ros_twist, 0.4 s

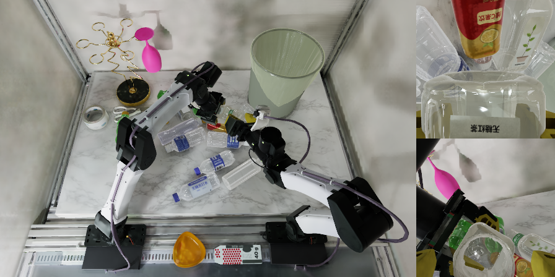R 345 -116 221, 90 43 -11, 35 -83 -44, 71. L 406 -53 144, 14 -41 -90, 85 -41 32, 44. Camera -164 -10 951, 50 0 -87, -1 -100 -1

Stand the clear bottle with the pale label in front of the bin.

right_twist: {linear: {x: -0.001, y: 0.002, z: 0.000}, angular: {x: 0.00, y: 0.01, z: 0.01}}
right_gripper: {position: 0.029}
left_twist: {linear: {x: 0.000, y: 0.000, z: 0.001}, angular: {x: 0.00, y: 0.00, z: 0.00}}
left_gripper: {position: 0.000}
